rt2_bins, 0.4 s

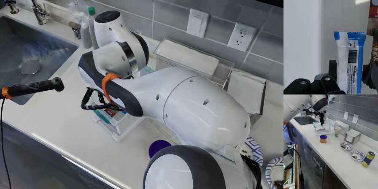R 455 419 122, 1 -10 -99, -2 99 -10, 42. Camera 156 31 851, 40 40 -83, 71 -71 0

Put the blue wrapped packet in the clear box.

0 116 113 178 148 128 128 132
